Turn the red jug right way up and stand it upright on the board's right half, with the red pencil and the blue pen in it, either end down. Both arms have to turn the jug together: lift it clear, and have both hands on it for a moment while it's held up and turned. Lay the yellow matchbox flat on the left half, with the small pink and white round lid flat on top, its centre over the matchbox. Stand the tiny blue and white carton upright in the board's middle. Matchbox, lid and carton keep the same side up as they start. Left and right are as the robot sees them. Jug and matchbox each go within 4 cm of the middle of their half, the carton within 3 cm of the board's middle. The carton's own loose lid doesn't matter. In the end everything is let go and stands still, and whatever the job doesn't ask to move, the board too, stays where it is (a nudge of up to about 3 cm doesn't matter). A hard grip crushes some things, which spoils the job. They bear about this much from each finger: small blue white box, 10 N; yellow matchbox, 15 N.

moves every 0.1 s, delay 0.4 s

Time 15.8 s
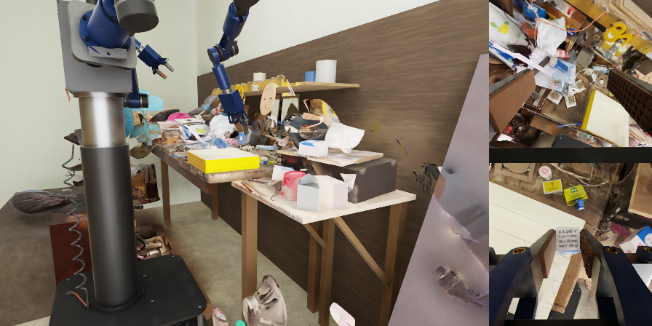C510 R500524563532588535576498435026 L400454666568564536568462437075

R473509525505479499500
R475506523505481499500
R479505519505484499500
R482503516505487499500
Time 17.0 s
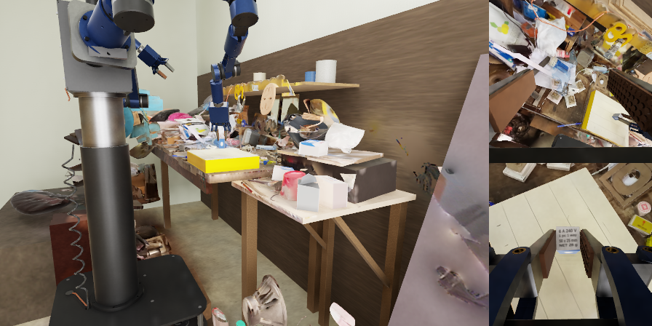C510 R476532586502581558600500497026 L400454666568564536568462437075

R502509501
R501507500
R499506500
R500507500
R500506500
R500505500
R500505500
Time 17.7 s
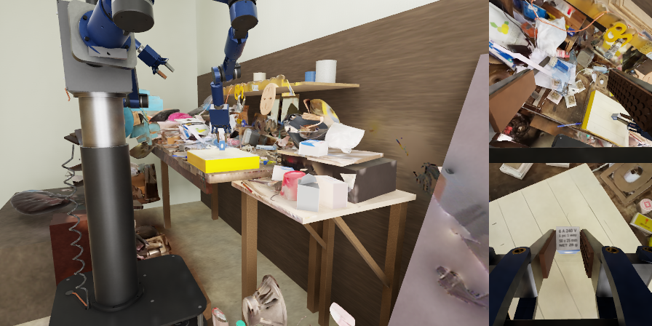C510 R476535587502581558600500497026 L400454666568564536568462437075

R500504500
R500502500
R500501500500500500540
R500500500500500500540
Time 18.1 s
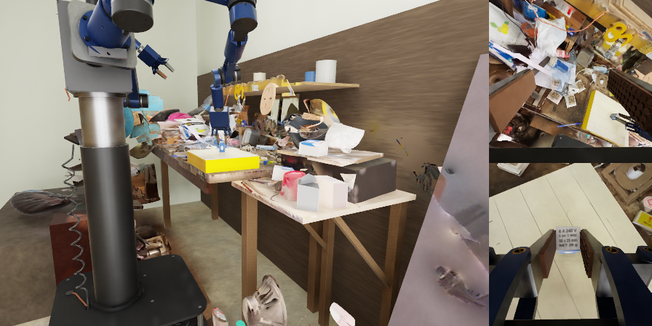C510 R476537587502581558600500497026 L400454666568564536568462437075

R500500500500500500539
R500501500500500500520
R500497500500500500508
R500492500
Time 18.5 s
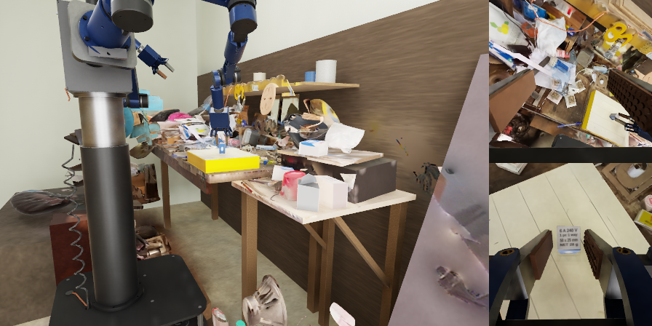C510 R476538587502581558600500497046 L400454666568564536568462437075

R500490500
R500490500
R500490500
R501490500
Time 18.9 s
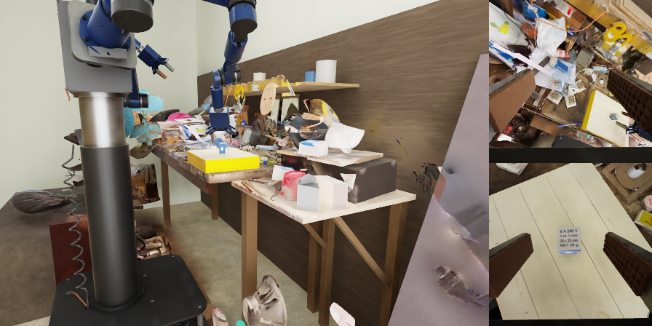C510 R476537587502581558600500497074 L400454666568564536568462437075

R501494500
R500498500
hold
hold
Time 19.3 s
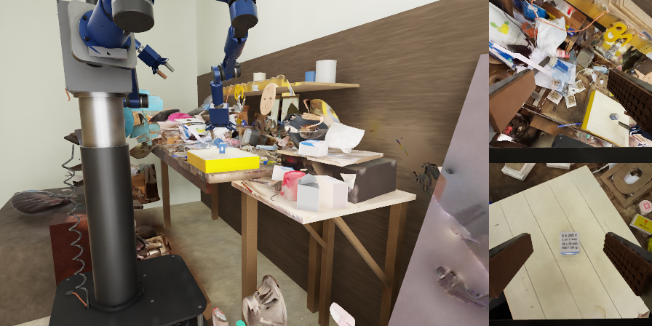C510 R476533587502581558600500497074 L400454666568564536568462437075

hold
R506500495
R520500481498501499500
R537499462496502498500
R548498446494503498500
R553498434493503498500
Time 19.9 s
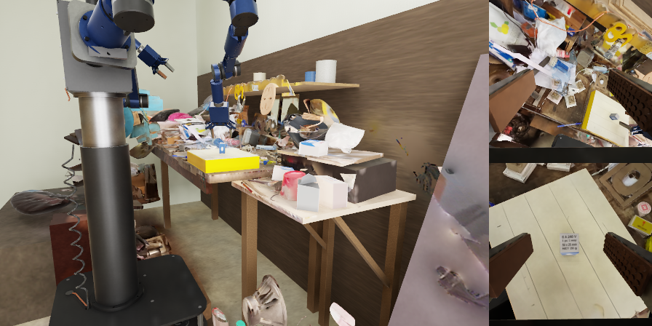C510 R476532586502581558600500497074 L400454666568564536568462437075

R549497428493503499500
R542496426493503499500
R532496432494502499500
R522497446496502499500
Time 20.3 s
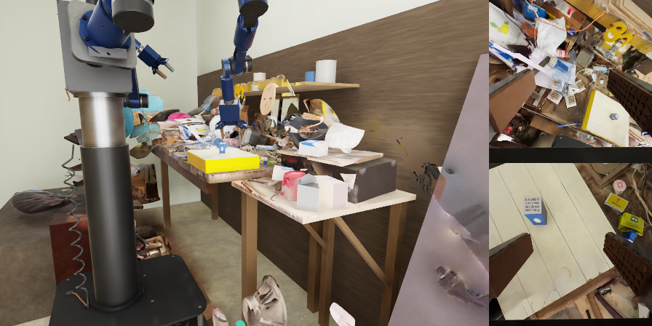C510 R491532568505585553600497495074 L400454666568564536568462437075

R513498467497502500500
R505499487
R501499498
hold
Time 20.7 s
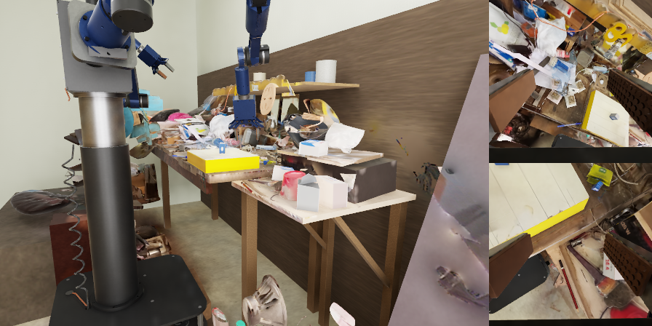C510 R506530540508589544600495493074 L400454666568564536568462437075

hold
hold
hold
R505502495
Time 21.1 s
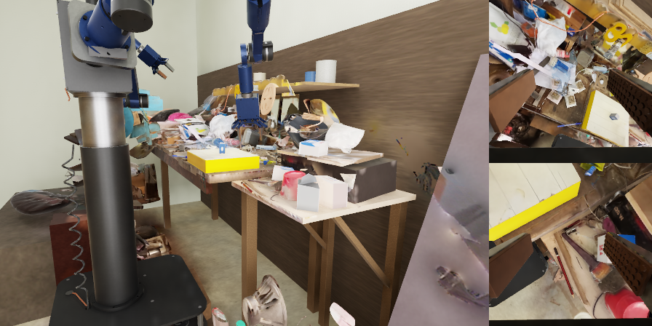C510 R508530534508590542600495492074 L400454666568564536568462437075

R517507481498500500500
R532514463496501500500
R542518447495502501500
R547520434494502501500
R548519426493502501500
R543517424494502501500
R536514429495502500500
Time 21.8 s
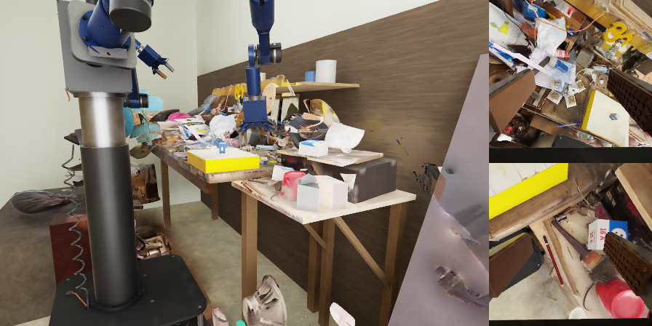C510 R517534523508592539600494493074 L400454666568564536568462437075

R527510442496502500500
R515505464
R506501486
R502500497
